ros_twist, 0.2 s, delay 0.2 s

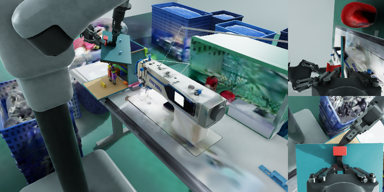R 346 88 336, -8 31 -95, 52 83 22, 14. L 304 121 328, 23 -92 -32, -9 31 -95, 18. Camera -124 -763 711, 50 65 -58, 80 -61 0

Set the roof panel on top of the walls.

right_twist: {linear: {x: 0.000, y: 0.000, z: 0.000}, angular: {x: 0.00, y: 0.00, z: 0.00}}
right_gripper: {position: 0.000}
left_twist: {linear: {x: 0.001, y: -0.006, z: 0.004}, angular: {x: 0.01, y: -0.05, z: 0.00}}
left_gripper: {position: 0.000}
